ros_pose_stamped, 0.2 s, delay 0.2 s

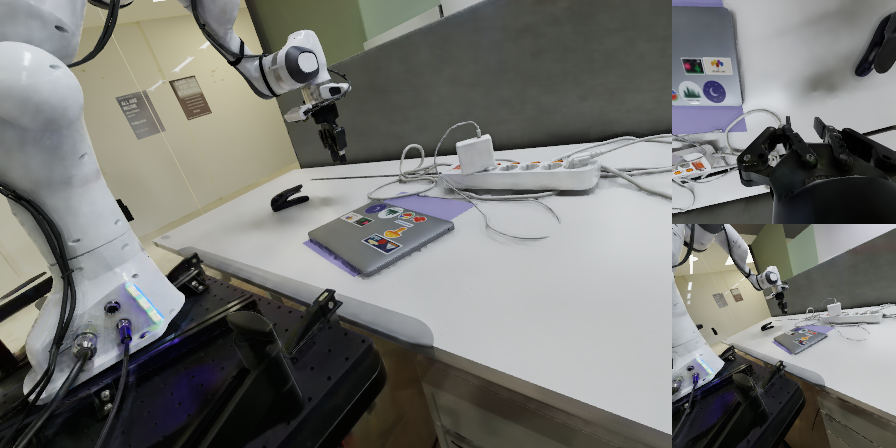R 653 160 126, 0 1 -100, 32 95 1, 43. Camera -30 -608 320, 57 74 -35, 68 -67 -31
pose: {position: {x: 0.6529, y: 0.1595, z: 0.1261}, orientation: {x: -0.160, y: -0.987, z: -0.005, w: 0.003}}
gripper: {position: 0.0428}

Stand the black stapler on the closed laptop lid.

pose: {position: {x: 0.6203, y: 0.2125, z: 0.1275}, orientation: {x: -0.206, y: -0.979, z: 0.000, w: 0.002}}
gripper: {position: 0.0513}
